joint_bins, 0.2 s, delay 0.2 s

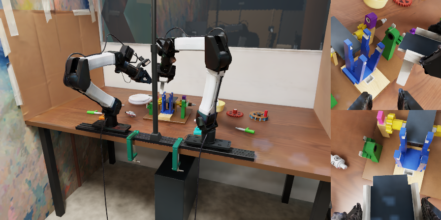R joints 62 80 76 -53 15 40, 208 42 252, 48 33 -81, 34 -93 -18, 44. L joints -9 40 41 -43 36 11, 203 118 241, 51 -67 -54, -67 -70 24, 26. Camera -982 -405 575, 88 32 -36, 34 -94 0

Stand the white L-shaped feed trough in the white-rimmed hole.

131 143 108 153 149 143 0 141 156 150 96 94 128 70
